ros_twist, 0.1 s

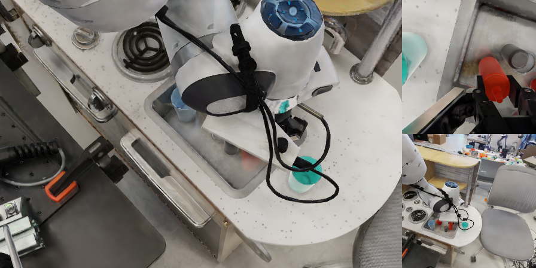R 596 -208 21, -1 0 -100, -35 94 0, 32. Camera 316 -382 810, 24 28 -93, 76 -65 0

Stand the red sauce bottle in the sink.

twist: {linear: {x: 0.000, y: 0.000, z: 0.000}, angular: {x: 0.00, y: 0.00, z: 0.00}}
gripper: {position: 0.000}
